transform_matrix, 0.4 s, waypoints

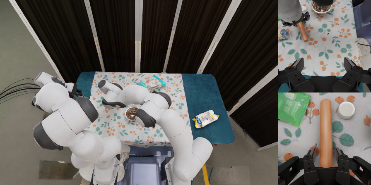R 503 219 20, 14 -32 -94, -91 -41 0, 42. L 346 456 233, 2 -50 -86, -100 -5 0, 85. Camera -169 35 1176, 56 2 -83, 6 -100 2
right matrix: 0.383 -0.913 0.142 0.503 -0.856 -0.409 -0.317 0.219 0.347 0.000 -0.938 0.020; gripper: 0.042
left matrix: 0.043 -0.999 0.023 0.346 -0.863 -0.049 -0.504 0.456 0.504 0.002 -0.864 0.233; gripper: 0.085

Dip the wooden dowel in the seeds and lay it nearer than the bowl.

right matrix: 0.387 -0.912 0.135 0.502 -0.856 -0.409 -0.317 0.219 0.344 0.007 -0.939 0.021; gripper: 0.002
left matrix: 0.044 -0.999 0.022 0.346 -0.863 -0.049 -0.504 0.456 0.504 0.003 -0.864 0.233
